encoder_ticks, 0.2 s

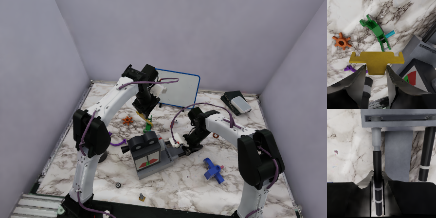R joints 26 113 79 -59 -33 -94, 288 -94 50, -28 48 -83, 87 49 -1, 15. L joints -24 126 128 -76 5 12, 411 122 162, 22 -17 -96, -60 -80 0, 37. Camera -77 5 810, 63 4 -78, 9 -100 3
2340,3330,2950,1381,1668,979,15,1776,3481,3500,1185,2106,2187,37

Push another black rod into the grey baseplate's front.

2353,3325,2944,1392,1663,998,0,1776,3481,3500,1185,2106,2187,20
